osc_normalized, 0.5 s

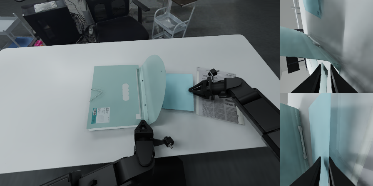R 530 -226 32, 26 77 -58, -9 -58 -81, 14. L 369 11 28, 89 0 -45, -45 -1 -89, 17. Base. Camera 217 26 547, 50 0 -86, 0 -100 0

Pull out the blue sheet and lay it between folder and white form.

[0.004, 0.001, -0.003, 0.005, -0.004, 0.001, 0.71, 0.003, 0.002, -0.012, 0.004, 0.005, 0.009, 0.66, 0.000, 0.000, 0.000]
